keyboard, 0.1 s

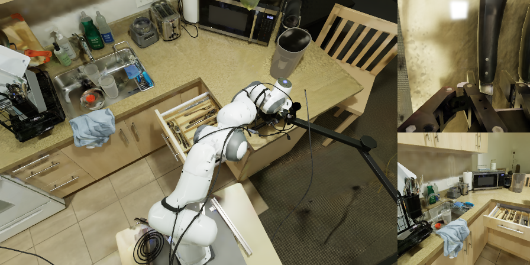R 390 1281 729, -3 100 -5, -50 3 86, 36. Camera 1306, 0 89 46, 100 0 0

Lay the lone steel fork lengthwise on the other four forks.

> a3 r14 w1
